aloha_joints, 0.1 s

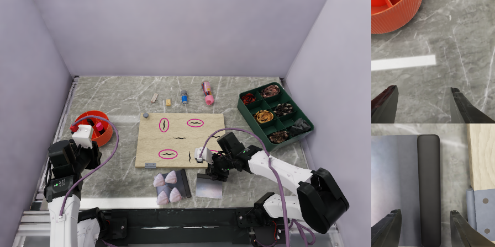R joints 31 71 33 -27 -27 -42, 175 -131 51, 9 59 -81, 98 -18 -3, 41. L joints 11 39 34 -30 18 12, 242 311 172, 83 -14 -54, -16 -99 0, 42. Camera -152 30 972, 53 -7 -85, -8 -100 3
[0.193, 0.686, 0.600, -0.526, 0.308, 0.203, 0.49, 0.541, 1.247, 0.580, -0.473, -0.463, -0.729, 0.48]

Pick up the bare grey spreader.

[0.193, 0.686, 0.600, -0.526, 0.308, 0.203, 0.51, 0.562, 1.303, 0.537, -0.356, -0.459, -0.718, 0.39]
